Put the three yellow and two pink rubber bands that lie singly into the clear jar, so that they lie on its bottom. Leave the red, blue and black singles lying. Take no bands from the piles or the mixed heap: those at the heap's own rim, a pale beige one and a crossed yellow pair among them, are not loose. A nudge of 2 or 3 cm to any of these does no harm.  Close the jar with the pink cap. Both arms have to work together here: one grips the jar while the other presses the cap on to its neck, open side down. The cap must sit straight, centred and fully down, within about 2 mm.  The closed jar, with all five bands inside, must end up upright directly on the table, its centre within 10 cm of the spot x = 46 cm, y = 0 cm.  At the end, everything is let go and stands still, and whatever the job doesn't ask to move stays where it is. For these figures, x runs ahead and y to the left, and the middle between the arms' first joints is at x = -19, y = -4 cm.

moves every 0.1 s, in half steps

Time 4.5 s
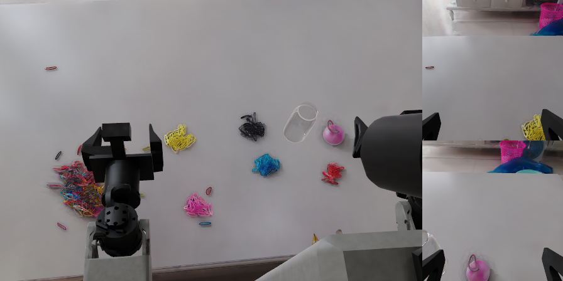C567 R596694347494535593600498507089e600685188 L473694338495534594600498505089e487684179

R487514501503498500500 L497502497498506504500
R476528500504494502500 L490500495495510507500
R458550498504492502500 L485502489494516511500
R451560496504490502500 L478504485494520517500
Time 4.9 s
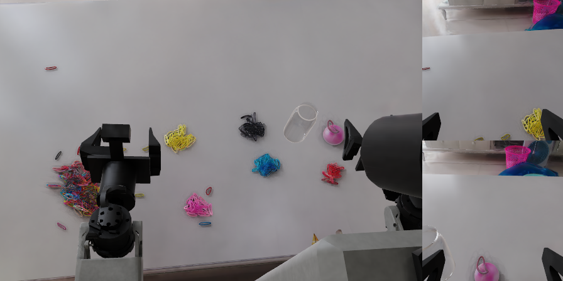C567 R590699347490531595599499511089e600684187 L473695337502536593600502497089e480683178

R453558496504490502500 L481506485494520517500
R455556498506490500500 L481506485492518515492
R450556499507490502500 L482504486492520515492
R445562499507488502500 L482504486491522517500
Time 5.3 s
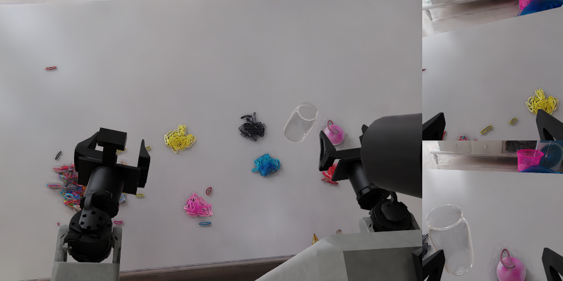C567 R581710346483526595599500517089e599684187 L470697334511542590598511482081e466680176

R448560499507488502500 L478504485492522518500
R448558502507488502500 L478504485492522518500
R455548503507490502500 L482504486492520515500
R464540503506492500500 L480506483492524518493
